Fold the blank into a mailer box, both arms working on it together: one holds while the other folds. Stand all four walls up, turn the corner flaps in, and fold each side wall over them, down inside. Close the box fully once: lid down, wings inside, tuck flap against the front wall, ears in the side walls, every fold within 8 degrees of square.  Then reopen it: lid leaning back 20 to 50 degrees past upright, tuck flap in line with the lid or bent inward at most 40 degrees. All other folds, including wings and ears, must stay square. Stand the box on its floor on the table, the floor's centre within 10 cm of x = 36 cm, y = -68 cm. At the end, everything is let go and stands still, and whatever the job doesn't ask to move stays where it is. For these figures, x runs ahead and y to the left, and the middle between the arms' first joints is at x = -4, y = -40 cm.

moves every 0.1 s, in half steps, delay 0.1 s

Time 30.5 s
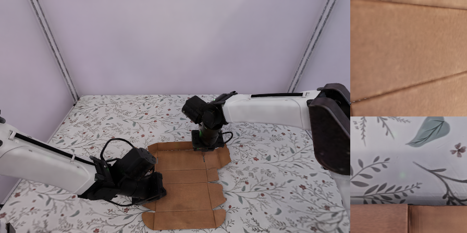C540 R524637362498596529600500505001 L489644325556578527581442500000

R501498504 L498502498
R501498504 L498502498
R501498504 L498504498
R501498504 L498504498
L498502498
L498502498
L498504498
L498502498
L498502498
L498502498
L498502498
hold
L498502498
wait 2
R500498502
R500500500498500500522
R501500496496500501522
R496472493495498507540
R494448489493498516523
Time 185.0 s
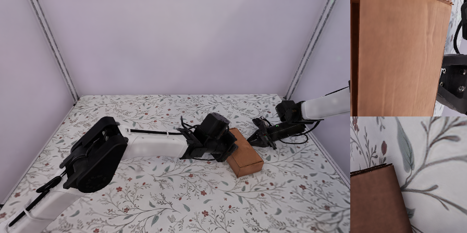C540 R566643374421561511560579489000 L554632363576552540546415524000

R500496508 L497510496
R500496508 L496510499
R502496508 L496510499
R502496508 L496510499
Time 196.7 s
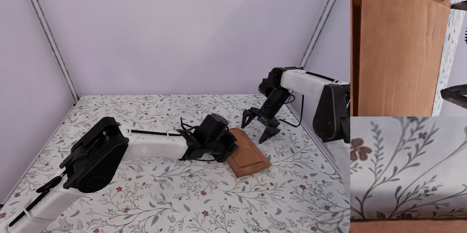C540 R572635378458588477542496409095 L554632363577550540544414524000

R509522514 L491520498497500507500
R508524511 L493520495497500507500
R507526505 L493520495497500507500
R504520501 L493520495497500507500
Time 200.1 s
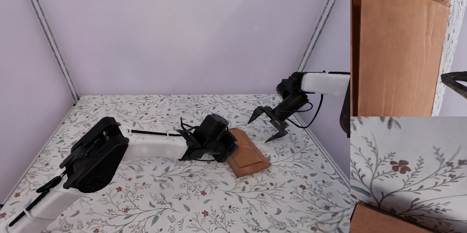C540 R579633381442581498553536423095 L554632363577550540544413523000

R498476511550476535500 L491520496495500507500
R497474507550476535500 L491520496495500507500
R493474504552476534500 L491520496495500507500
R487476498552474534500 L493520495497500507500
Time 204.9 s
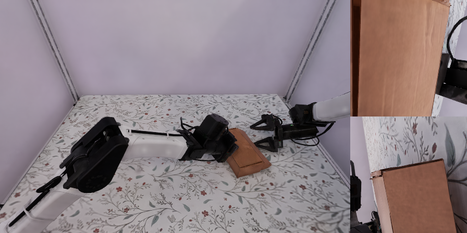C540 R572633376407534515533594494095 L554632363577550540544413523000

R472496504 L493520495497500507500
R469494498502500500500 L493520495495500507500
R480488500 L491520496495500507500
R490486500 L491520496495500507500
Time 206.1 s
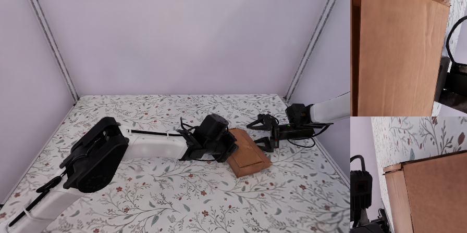C540 R567630374405529514529596494095 L554632363577550540544413523000

R518470507504500518500 L493520495495500507500
R518472509504500518500 L493520495497500507500
R516480509503500514500 L491520496495500507500
R514490507502502510500 L491520496495500507500
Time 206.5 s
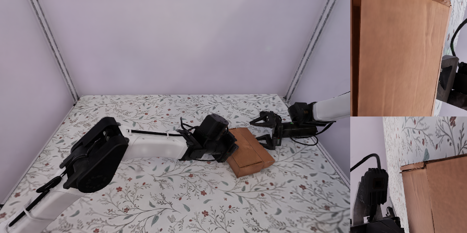C540 R569626375404523514523597497095 L554632363577550540544413523000

R511500504499502506500 L491520496495500507500
R509504504499502506500 L493522495495500507500
R509504504499502506500 L493520495497500507500
R509504504499502506500 L493520495495500507500
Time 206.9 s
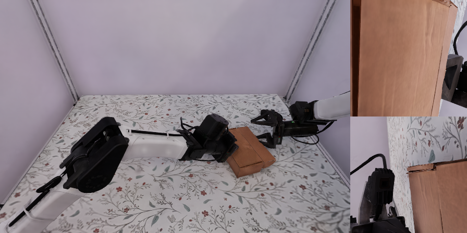C540 R569625375404522514522597497095 L554632363577550540544413523000

R509506504 L491522496495500507500
R507508503 L491522496495500507500
R504510501 L491520496495500507500
R500508502 L493522495495500507500
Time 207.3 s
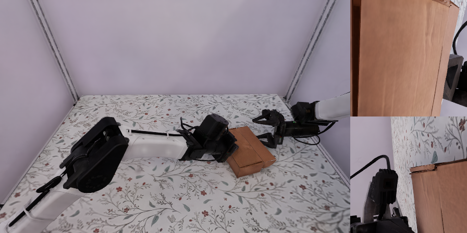C540 R570625375403520515520598496095 L554632363577550540544413523000

L493520495495500507500
L493520495495500507500
L493520495495500507500
L493520495495500507500
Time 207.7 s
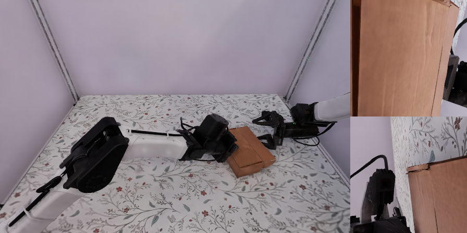C540 R570626375403520515519598496095 L554632363577550540544413523000

L493520495495500507500
L493520495495500507500
L491520496497500507500
L491520496495500507500
L491512496496500509500
L493504493494500509500
L499484496497500505500
L504462501500500502500
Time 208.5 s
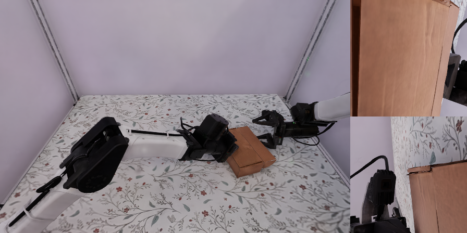C540 R570626375403520515519598497095 L554632363577550540544413524000

L484448499507502486500
L463436499515502472500
L440434494522502459500
L436426495526502450500
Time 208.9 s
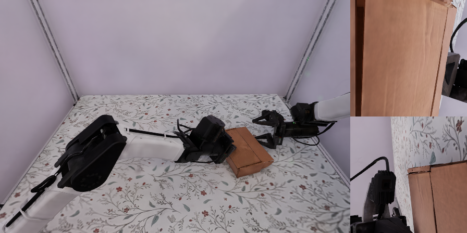C540 R570626375403520515519598497095 L549632361579545541540411521000

L458426505524502456500
L476448513518502468500
L491466516514500477500
L493480518511498483500
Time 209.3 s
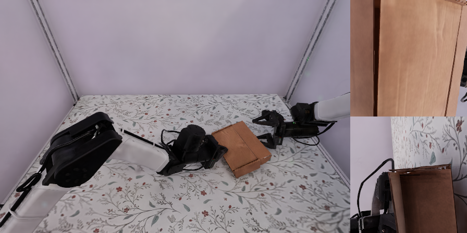C540 R570626375403520515519598497095 L543631359585532542529405515000

L494488520509498486500
L491496518506498489500
L489502517505498493500
L491506516502498498500
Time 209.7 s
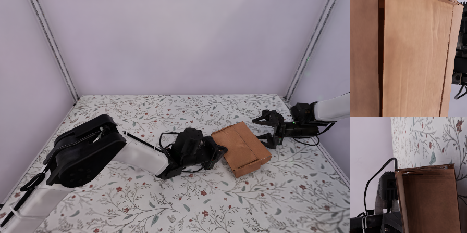C540 R570626375403520515519598497095 L544631359587526543523403512000

L493512518500496502500
L495518517497496507500
L496518519497496507500
L498516519497496507500
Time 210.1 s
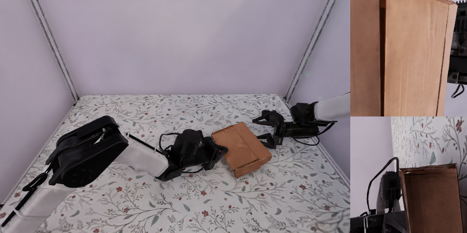C540 R570626375403520515519598497095 L544631359587524542521403511000

L498514519497496507500
L496514519497496507500
L493514518496496509500
L491514518496494509500
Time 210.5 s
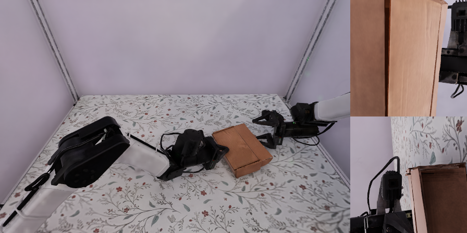C540 R570626375403520515519598497095 L545632360588524542521403511000

L491514516496494509500
L491514516498494509500
L491514516498494509500
L489514517498494509500
L489514517498494509500
L493514518498494509500
L497514517496494509500
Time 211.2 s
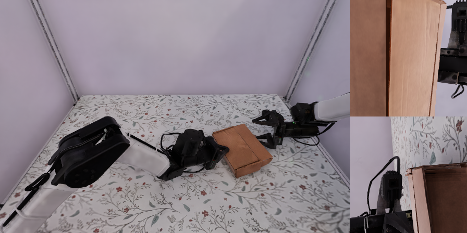C540 R570626375403520515519598497095 L545632360588524542521403511000

L501514516496494509500
L505514515498494509500
L505512513498494509500
L507510513498494509500
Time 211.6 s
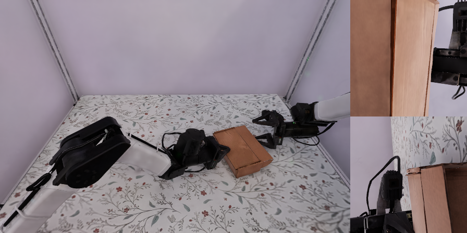C540 R570626375403520515519598497095 L546632360588524542521403512000

L506508511497494507500
L510506508499494506500
L506506509499496506500
L504506509499494506500
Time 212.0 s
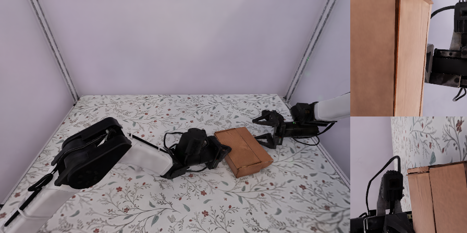C540 R570626375403520515519598497095 L548632360587525542522403512000

L500508510499494506500
L500508508499496504500
L498508511499496504500
L498508511499496504500
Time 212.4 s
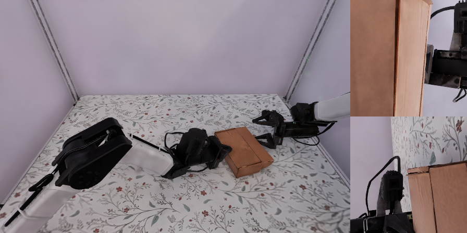C540 R570626375403520515519598497095 L548632361587525542522403512000

L502508508499496504500
L502508508499496504500
L504508507497496507500
L506510509497496507500
L508508509497496507500
L510508510497496505500
L506508509499496504500
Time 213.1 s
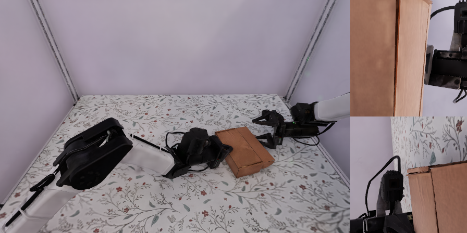C540 R570626375403520515520598497095 L549632361587525542522403512000

L502508510499496504500
L500508508499496504500
L500508508497496505500
L499508506497496505500
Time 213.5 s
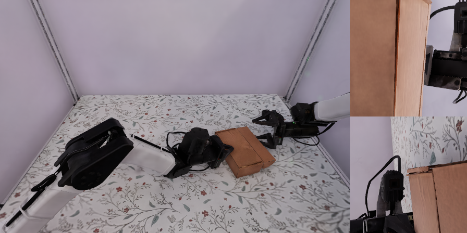C540 R570626375403520515520598497095 L549632361587525542522403512000

L500508508499496504500
L500508508499496506500
L500508508499496506500
L499508506497496505500
L500508508497496505500
L499500506497496507500
L499494506497496507500
L499484504497496507500
L499476504497496507500
L497464507497496505500
L495452507499496504500
L481450506
L472448502502496500500
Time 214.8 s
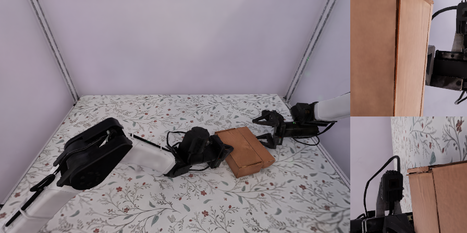C540 R570626375403520515520598497095 L549632361586528542525404513000

L461450498
L457452499503498495500
L455456501505500495500
L455458501505500495500
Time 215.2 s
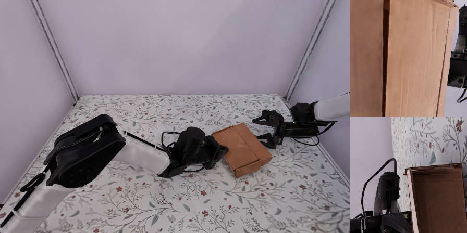C540 R570626375403520515520598497095 L543631359585530544526404514000

L467466507503500495500
L476474513505500495500
L491480516505500495500
L495486515505498495500
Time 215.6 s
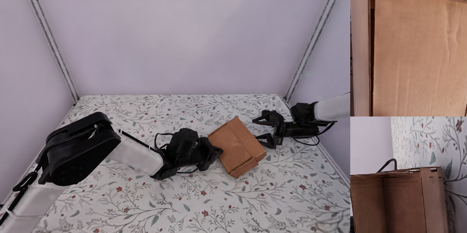C540 R570626375403520515520598497095 L539632358586530542526405515000

L497490517505498497500
L500496518505498497500
L502500518
L502506518
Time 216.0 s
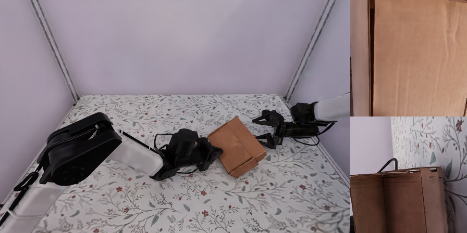C540 R570626375403520515520598497095 L539632358586527542524404514000

L502508518
L500508518
L497510517499496504500
L495510517499496506500
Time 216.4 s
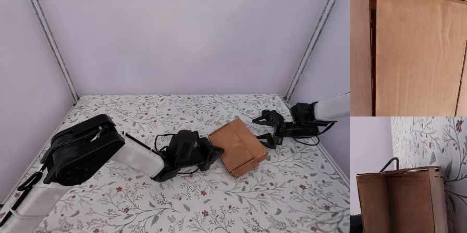C540 R570626375403520515520598497095 L540632358587525542522403512000

L495510515499496506500
L495510515499496506500
L495510515499496506500
L495510515499496506500
L495510515499496506500
L501512516499496506500
L506512517498494509500
L512512518498494509500
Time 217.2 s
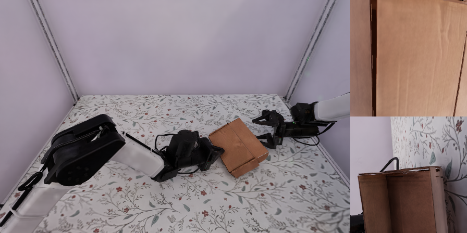C540 R570626375403520515520598497095 L541632359587524542521403512000

L513512516498494509500
L513514516498494509500
L513514514498494509500
L513514512498494509500
